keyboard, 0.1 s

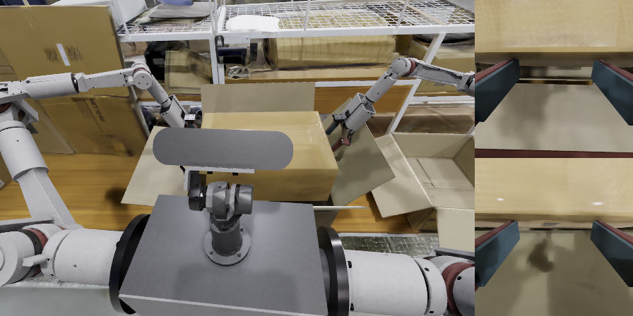R 314 592 674, -35 93 12, 3 -11 99, 74. L -171 591 691, 35 93 9, -3 10 -99, 73. Base. Head 0 47. Camera 981, -2 70 71, 100 3 0

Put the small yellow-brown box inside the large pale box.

R> f3 x1 L> f4 x1
